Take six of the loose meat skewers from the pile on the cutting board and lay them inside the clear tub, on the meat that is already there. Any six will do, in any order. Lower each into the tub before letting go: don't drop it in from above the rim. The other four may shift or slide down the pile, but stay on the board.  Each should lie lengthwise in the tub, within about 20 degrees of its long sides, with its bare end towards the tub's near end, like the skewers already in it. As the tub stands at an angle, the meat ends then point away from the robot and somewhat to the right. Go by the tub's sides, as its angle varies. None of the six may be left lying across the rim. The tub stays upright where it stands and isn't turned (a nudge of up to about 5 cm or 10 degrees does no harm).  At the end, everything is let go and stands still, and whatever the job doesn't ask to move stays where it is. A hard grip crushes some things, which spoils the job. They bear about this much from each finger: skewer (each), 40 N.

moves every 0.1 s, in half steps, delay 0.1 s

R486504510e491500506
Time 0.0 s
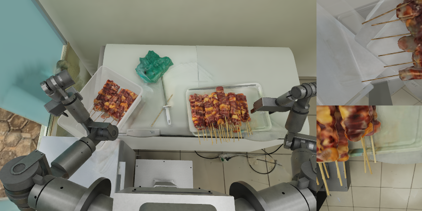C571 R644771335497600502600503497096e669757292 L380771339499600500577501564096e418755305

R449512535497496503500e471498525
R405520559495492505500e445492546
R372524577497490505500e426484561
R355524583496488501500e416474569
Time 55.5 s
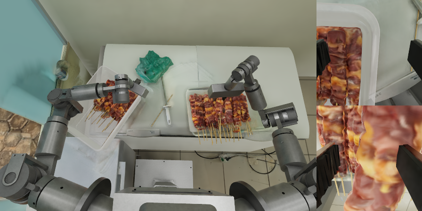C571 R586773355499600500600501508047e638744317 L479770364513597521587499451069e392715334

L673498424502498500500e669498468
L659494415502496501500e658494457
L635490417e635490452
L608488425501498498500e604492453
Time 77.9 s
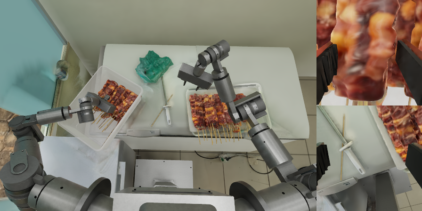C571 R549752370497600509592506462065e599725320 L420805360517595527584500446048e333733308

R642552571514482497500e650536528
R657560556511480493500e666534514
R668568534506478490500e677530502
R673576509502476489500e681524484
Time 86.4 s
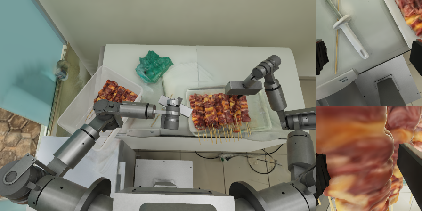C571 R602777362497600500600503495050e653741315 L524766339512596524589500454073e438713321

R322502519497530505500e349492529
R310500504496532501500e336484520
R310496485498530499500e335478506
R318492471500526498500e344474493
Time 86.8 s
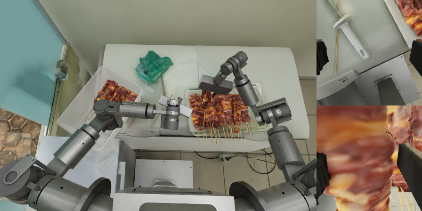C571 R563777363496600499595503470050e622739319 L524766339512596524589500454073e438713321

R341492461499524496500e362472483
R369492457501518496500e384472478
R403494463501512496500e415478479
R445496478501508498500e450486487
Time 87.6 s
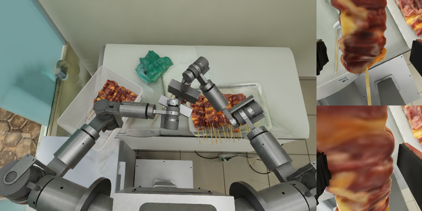C571 R532776354500600500589500455050e593733315 L524766339512596524589500454073e438713321

hold
hold
R502488500 L500512500
R506476499 L500524500
R506474499 L500528500
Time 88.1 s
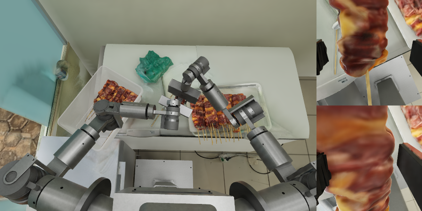C571 R533774354500600500589500455050e593733315 L524768339512596524589500454073e437714321

R504474499 L498528500
R502484500e483502490 L498518500
R500494500e482508484 L500506500502500500495
R497496497 L500504500502500500495
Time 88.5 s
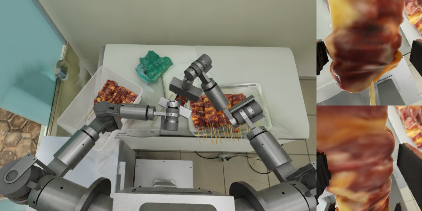C571 R534770354500600501589500454050e592732315 L524772339512596524589500454072e437716320

R500498498 L500502500500500500490e499488506
L500500500500500500490e499486506
L499500502500500502490
L500500500500500500490
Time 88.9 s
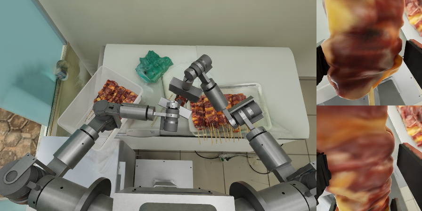C571 R533769354500600500589501454050e591732314 L524772339512596524589501454057e436715321

L500500500500500500490
L498502500500500500490
R500488500500500500516 L500488500500500500490
R500476500500500500516 L500476500500500500490
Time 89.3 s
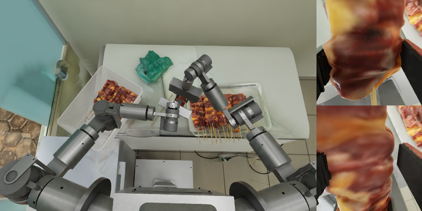C571 R533769354500600500589500454055e591731314 L524772339512596524589500454051e436715321

R500450502500500500505 L502466500500500500490
R501428504e475464506 L500460500500500500495
R502422508e470458505 L500456500500500500495
R502422508 L500456500500500500495
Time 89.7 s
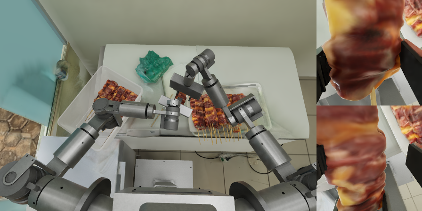C571 R534755354500600500589500454066e587725316 L524763339512596524589501454050e437711322

R502454508 L502476501500500500505
R496490501 L502494501e499486504
Le497490505
hold
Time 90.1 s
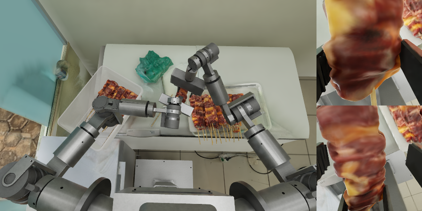C571 R534749355500600500589500454065e584721316 L524760339512596524589501454050e438707323

hold
hold
L491502506e489504507
L468508522e467508518
L436514544e437516531
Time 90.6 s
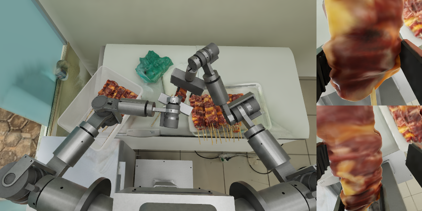C571 R534749355500600500589500454065e584721316 L521761341512596524589501454050e433708325

L406520561500502500500e407522540
L377524572499504502500e381524542
L355524573e361524539
L334522570500504502500e340524529
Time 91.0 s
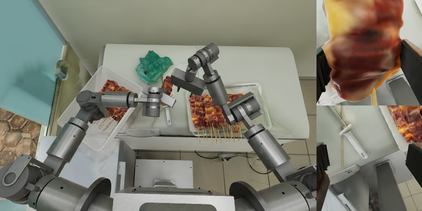C571 R534749355500600500589500454065e584721316 L496765356511597523588501452050e409713332

L321520559503504503500e329522516
L313518544503502503500e325518500
L311514528503504503500e326512483
L316508514503504505500e335506469
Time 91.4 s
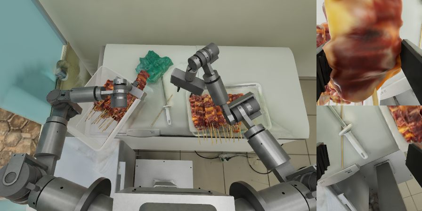C571 R534749355500600500589500454065e584721316 L456769365510596525586504449051e374717333

L336504500503502505500e355502458
L355502493503502505500e372498454
L384500486503502505500e399496456
L412498486503502503500e425496462
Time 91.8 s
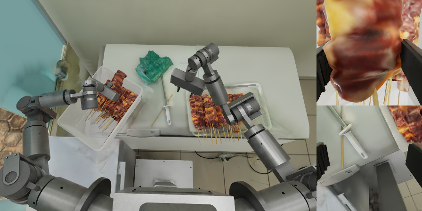C571 R534749355500600500589500454065e584721316 L424769364507596528584509447051e347717325

L451498491e458496477
L483500496e486498493
hold
hold
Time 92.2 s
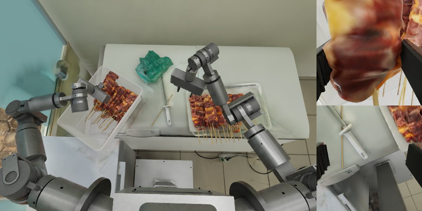C571 R534749355500600500589500454065e584721316 L418769363506596528584510446051e338717321

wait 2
L496518507502498501500e498500499
L482560527507496504500e483502490
L460604538510496506500e470504478
L444628534512500507500e460504470
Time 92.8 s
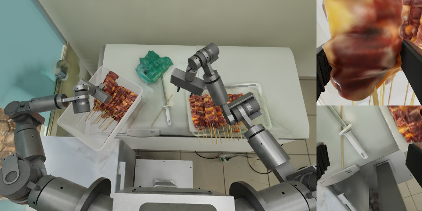C571 R534749355500600500589500454066e584721316 L415781368504594533584514448051e335717319

L441620518510504508500e465504473
L453582503504504507500e477502483
L479532497e492502494
L496504499
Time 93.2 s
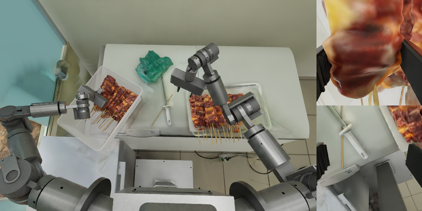C571 R534749355500600500589500454066e584721316 L406799370501593538582521447051e330717315

hold
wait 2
L500508500
L500516500
L500520500498498500500
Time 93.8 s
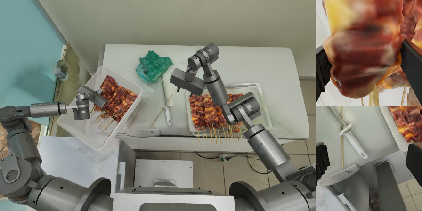C571 R534749355500600500589500454066e584721316 L406800371501593538582521447051e330718315

L502520500
L502510500500500498517e503516493
L500502500500500498517e498514492
L500502498500500500505
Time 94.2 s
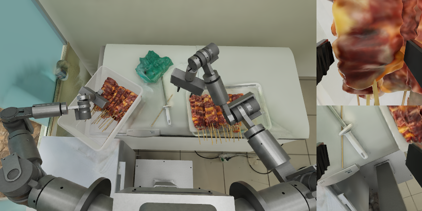C571 R534749355500600500589500454066e584721316 L406803371502593537583520448068e331720314

hold
hold
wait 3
L504464507498500500500
L507428513497498503500
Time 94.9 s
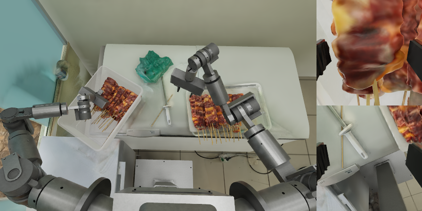C571 R534749355500600500589500454066e584721316 L406801371501593537583520448068e331720314

L526424504495500495500
L539432493491500488500
L538434489489500488500e511492512
L540434488489502488500e513496511
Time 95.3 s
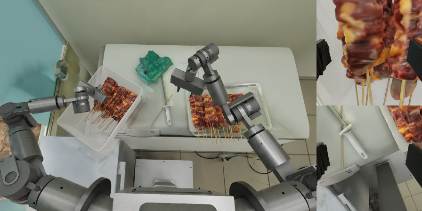C571 R534749355500600500589500454066e584721316 L412784370506595530584511447068e333714319

L540438486489500486500
L540434488489500486500
L521464495494500493500
L505490503
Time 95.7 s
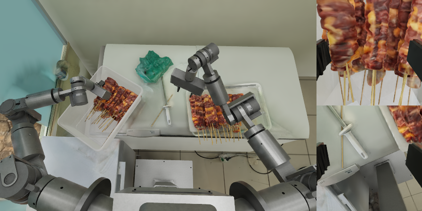C571 R534749355500600500589500454066e584721316 L420773367514596523585500447068e335712321

hold
hold
hold
hold
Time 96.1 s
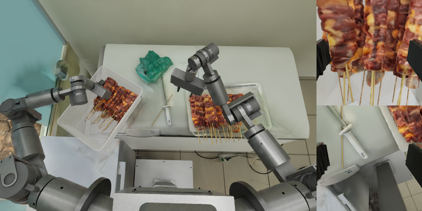C571 R534749355500600500589500454066e584721316 L420773367514596523585500447068e335712321

hold
hold
hold
hold
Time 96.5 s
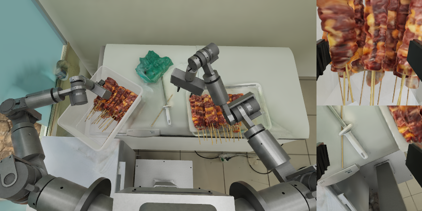C571 R534749355500600500589500454066e584721316 L420773367514596523585500447068e335712321

hold
hold
hold
hold
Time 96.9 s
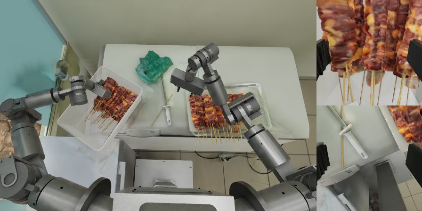C571 R534749355500600500589500454066e584721316 L420773367514596523585500447068e335712321

done
